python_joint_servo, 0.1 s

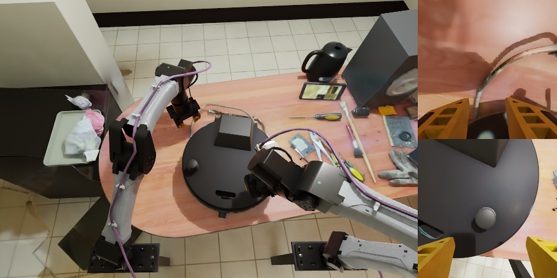R joints 56 72 63 -59 17 36, 194 -110 171, 44 13 -89, 28 -96 0, 74. L joints -20 143 135 -81 8 -45, 446 121 60, -4 -13 -99, 43 -90 10, 36. Camera -26 36 830, 46 1 -89, -1 -100 -2
right.servo_j([0.981, 1.257, 1.098, -1.035, 0.304, 0.636])
right.gripper.move(0.074)
left.servo_j([-0.354, 2.496, 2.353, -1.421, 0.137, -0.790])
left.gripper.move(0.036)

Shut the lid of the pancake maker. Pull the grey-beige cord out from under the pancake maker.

left.servo_j([-0.361, 2.520, 2.371, -1.489, 0.159, -0.805])
left.gripper.move(0.035)
